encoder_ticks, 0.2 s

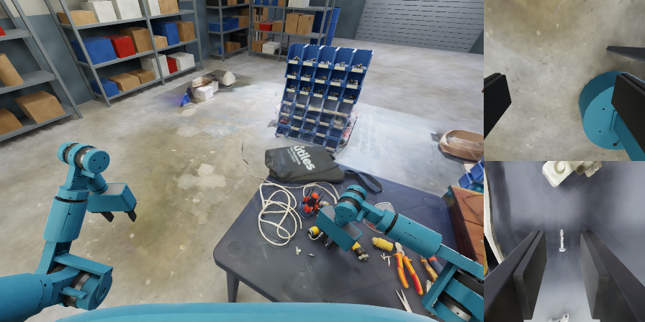R joints 137 -71 28 80 48 -92 -74, 465 -334 19, 1 1 -100, -83 -56 -1, 23. L joints -118 -88 105 -109 -13 132 -22, 476 416 179, 5 -2 -100, 0 -100 2, 72. Torso joints 173. Base. Camera 59 2 800, 75 0 -66, 0 -100 0
3603,1235,2368,2961,2596,1007,1208,23,700,1046,3248,812,1905,3553,1798,72,173,0,0,2048

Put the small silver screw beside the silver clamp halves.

3601,1234,2367,2958,2596,1010,1207,22,700,1046,3248,812,1905,3553,1798,72,173,0,0,2048
